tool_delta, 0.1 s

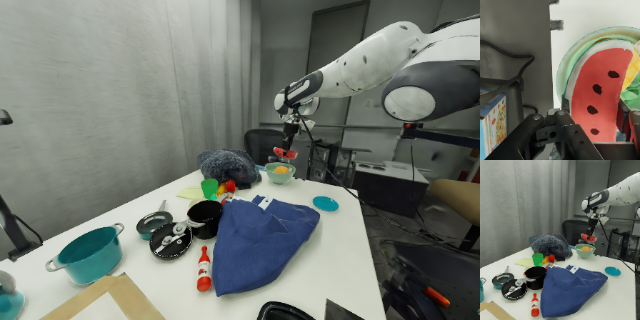R 251 240 814, -5 99 14, -52 9 -85, 46. Camera 410, 0 33 94, 100 1 0

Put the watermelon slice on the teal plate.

R503502501499500499460
